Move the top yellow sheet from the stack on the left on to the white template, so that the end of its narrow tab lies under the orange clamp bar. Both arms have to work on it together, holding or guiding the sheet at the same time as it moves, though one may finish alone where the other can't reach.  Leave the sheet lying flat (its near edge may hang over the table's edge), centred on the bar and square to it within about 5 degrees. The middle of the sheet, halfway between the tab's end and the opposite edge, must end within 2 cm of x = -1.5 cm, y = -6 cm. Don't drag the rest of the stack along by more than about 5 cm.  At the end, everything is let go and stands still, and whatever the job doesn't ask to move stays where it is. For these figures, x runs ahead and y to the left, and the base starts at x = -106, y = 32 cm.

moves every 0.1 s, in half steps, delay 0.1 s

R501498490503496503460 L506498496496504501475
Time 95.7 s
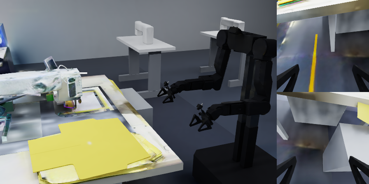C520 R545706782418553480468485593099e653683828 L587703656422551464467515593099e701682688

R504494478506494506460 L510494489491506501475
R509490452512486513463 L525494477480512501486
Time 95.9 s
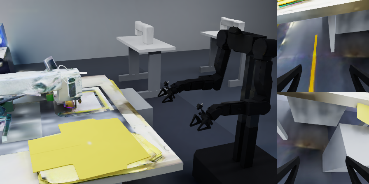C520 R545706782417553480468484593086e653683828 L586702656421551465468515593089e701682688

R511486427517478517483 L538488471471520504500
R515484416517474517500 L546488467467522503500
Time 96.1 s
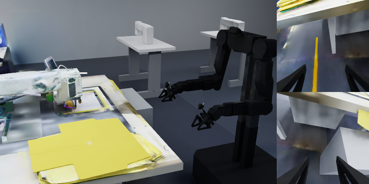C520 R546705778416549479463476590049e653683828 L588701654418546466473521594073e704681685

R514480414517474519500 L546488467468522501500
R506482441512484515500 L526490480478514501500
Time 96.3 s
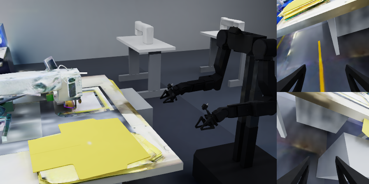C520 R548704771415546475458467584047e652682828 L593700651415541468480531593074e710679680

R507482439510484512500 L526488480478514501500
R509482429515480516500 L528484482475520506500
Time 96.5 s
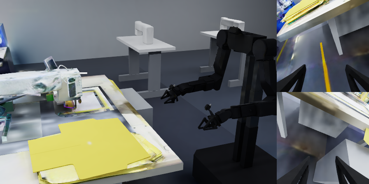C520 R548703766414544472455462581047e651682827 L595700649414540468483537592074e713677677

R506482436510482514500 L531492479478516501500
R508484435510482512500 L535498474477514498500
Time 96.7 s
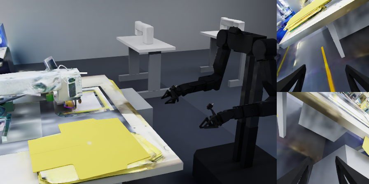C520 R549700760413539469452454575047e649682827 L598698647410534472489544589074e717675673

R510488431518480515500 L531488479473520503500
R510492438511482510500 L528494480478514501500
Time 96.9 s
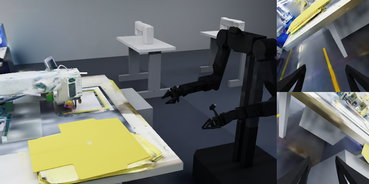C520 R550699755413537466451447569047e647682826 L600697646408530475493551586074e720672670

R508488437510484512500 L531494477477514500500
R510488429515480516500 L530490481473520503500
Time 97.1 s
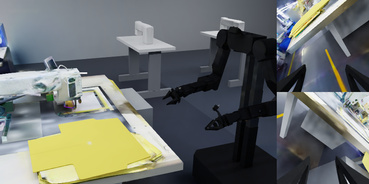C520 R551698750414535463449442563047e645681825 L603696644407528477497557582074e723669666

R512490436509482510500 L532498477480514497500
R510488438510484512500 L533498474479514499500
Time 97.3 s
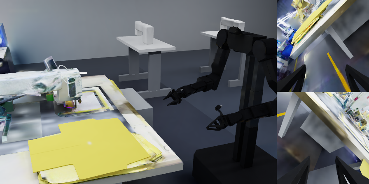C520 R552697744415532459448436557047e643681824 L605694643405525482502564577074e726667664

R510486429517480517500 L532490477475520504500
R510490436511482510500 L532504475480512497500
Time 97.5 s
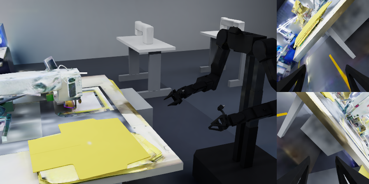C520 R553696739415530456449430550047e640680822 L607692642403521487505569572074e728664661

R508484435510482512500 L534506470478512496500
R512486430515480516500 L534498476474518501500
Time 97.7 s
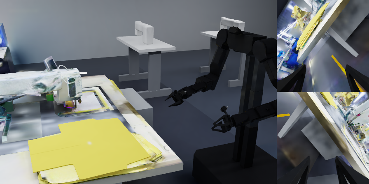C520 R553694734417529452449426544047e637680820 L610691640402520490508574567074e730660658

R512490438511484510500 L531504473479512499500
R510486436510484512500 L533504467479512499500
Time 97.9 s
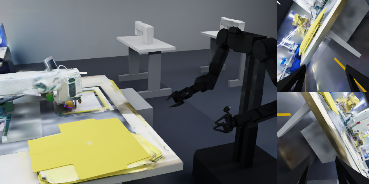C520 R554693728418527449451421536047e635679819 L613690638402517494511580560074e732658656

R513486428517478517500 L535498472474518501500
R512490438513482511500 L534504472480512497500
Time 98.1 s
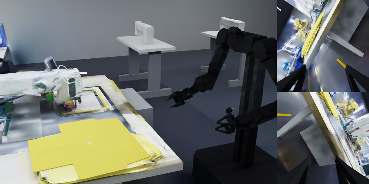C520 R555692723420526446453417529047e632678817 L615689637401515499512584553074e733656654

R510484438510484512500 L534504470480512497500
R513486428517480517500 L535496474474518501500
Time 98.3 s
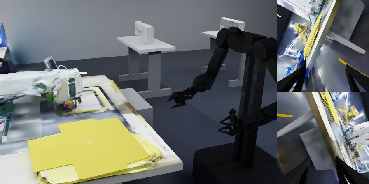C520 R556691719422525443454414524047e630677815 L617689635401515501514587548074e734653652

R512490436513482511500 L532502469479510499500
R511482434510482512500 L534502465479510499500
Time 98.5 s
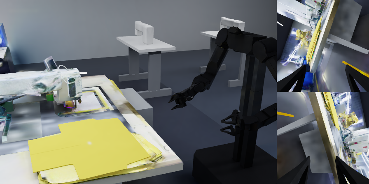C520 R557690712425525439459410515047e626675812 L620688633401513508515591538074e736650651

R512486430517480517500 L535496472474518501500
R513490441512484513500 L530500468479512499500
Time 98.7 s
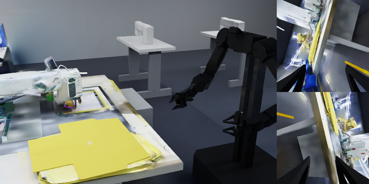C520 R558689707427524436463408508047e623674810 L623687632402512513516594531074e736648649

R512482436510482512500 L532500465479510499500
R514488437516480514500 L534496472476514502500
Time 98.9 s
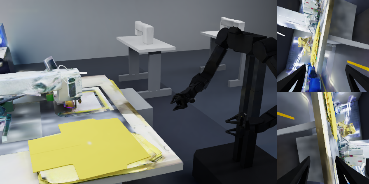C520 R559688702430524433467406501047e620672807 L625687630402512517516596523074e737646647

R508486441512484513500 L530498468479510499500
R509482446509486512500 L527500467482508498500
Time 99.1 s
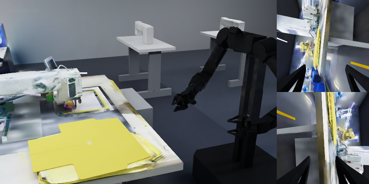C520 R560687697433525430471404494047e617670804 L628686629403512521516598515074e737644647

R510492455509488510500 L524496475483510500500
R509496458510490508500 L522498474485506499500
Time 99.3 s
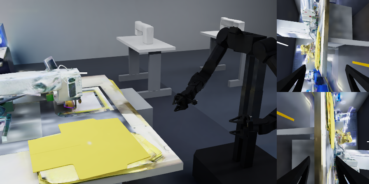C520 R561686694434524428474404491047e615669802 L630686628404513524516598511074e737643646

R507492464506490506500 L518498474488504498500
R507490469504492506500 L516496480490504499500
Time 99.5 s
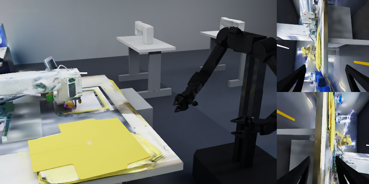C520 R561686690436525427478403486047e614667799 L632686627405514527516599505074e737642645

R504492476504494506500 L514496479490502499500
R507494475505494504500 L513496481490502499500
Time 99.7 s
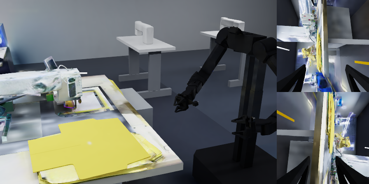C520 R562685688437525426479403485047e613666798 L632686626405514528516599503074e737641645

R507492475504494506500 L513498481492504499500
R506490472502494505500 L513498481491504501500
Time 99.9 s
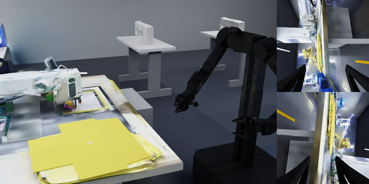C520 R562685687438526426481403482047e612665797 L633685626406515529515599500074e738641644

R507492475503494503500 L510496478492502499500
R505492481 L506496483
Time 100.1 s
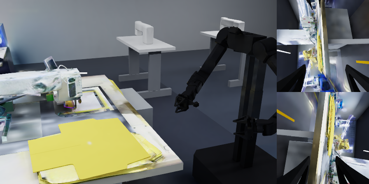C520 R562685686439526425483403481047e611665796 L634686625406515531515599498074e738640644

R503494486 L503492486
R504496489 L502494488
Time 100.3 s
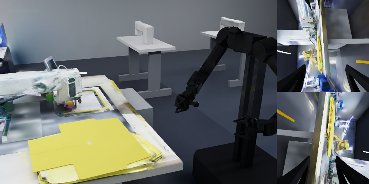C520 R562685685439526425483403480047e611664796 L635686625406515531516599498074e738640644

R504496489 L500494487
R504494489 L500494487
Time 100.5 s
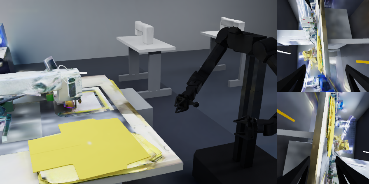C520 R562685685439526425483403480047e611664796 L635686625406516531516599498074e738640644

R504494489 L502494488
R503494491 L501494490
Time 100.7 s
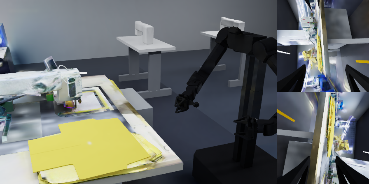C520 R562685684440526425483403480047e611664795 L635686624406516531516599497074e738640644

R501498496 L500496494
hold
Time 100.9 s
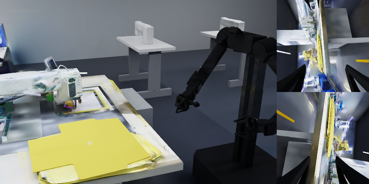C520 R563684684440526424484403480047e611664795 L635685624406516530516599497074e738640644

hold
hold
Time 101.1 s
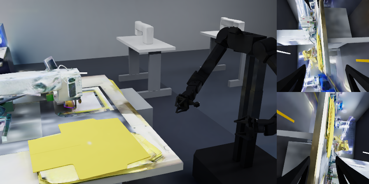C520 R563684683440526424484403480047e610664795 L635685623406516530516599496074e737639643

hold
B505499499
B510499499
B514498499
B518498499
B520497500
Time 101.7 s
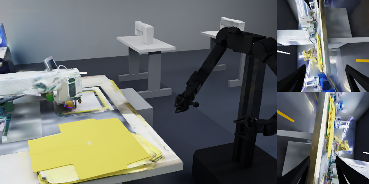C520 R561684683440526424484403480047e609664794 L633685623406516530516599496074e736639643

B521497500
B521497500
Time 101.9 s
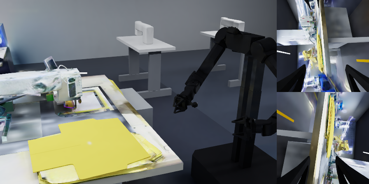C520 R560684683440526424484403480047e607664794 L632685622406516530516599496074e734639643

B521497500
B521497500
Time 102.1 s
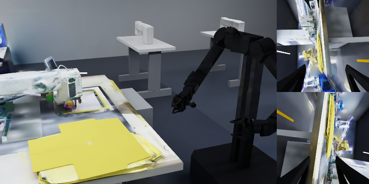C520 R557684682440526424484403480047e605664793 L629685622406516530516599496074e732639642

B521497500
B521496500
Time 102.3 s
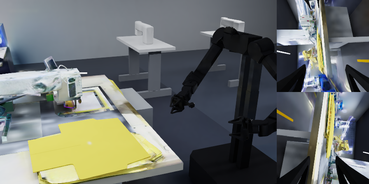C520 R554684681440526424484403480047e602664792 L626685621406516530516599496074e729639641

B521496500
B521496500
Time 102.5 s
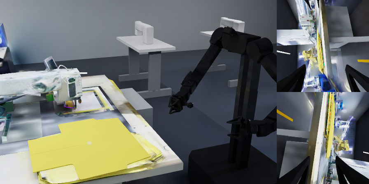C520 R552684681440526424484403480047e600664792 L624685620406516530516599496074e727639641

B521497500
B521497500
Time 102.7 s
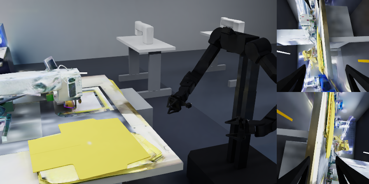C520 R549684680440526424484403480047e597664791 L621685620406516530516599496074e724639640

B521497500
B521497500
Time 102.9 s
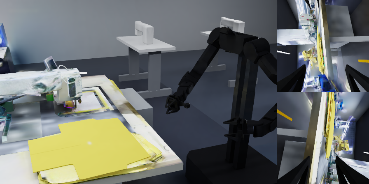C520 R547684680440526424484403480047e595664791 L619685619406516530516599496074e722639639

B521497500
B521496500
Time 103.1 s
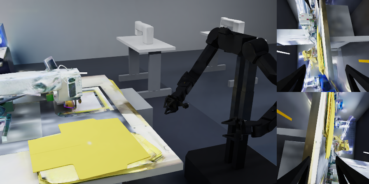C520 R544684679440526424484403480047e592664790 L616685618406516530516599496074e719639639

B521496500
B520496500
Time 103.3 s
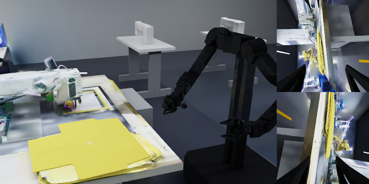C520 R542684678440526424484403480047e590664789 L614685618406516530516599496074e717639638

B520497500
B520497500
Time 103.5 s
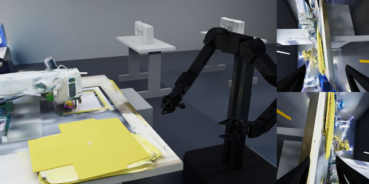C520 R539684678440526424484403480047e587664789 L611685617406516530516599496074e714639638

B521497500
B521497499
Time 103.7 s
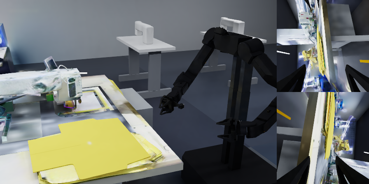C520 R537684677440526424484403480047e585664788 L609685617406516530516599496074e712639637

B521497500
B521497500
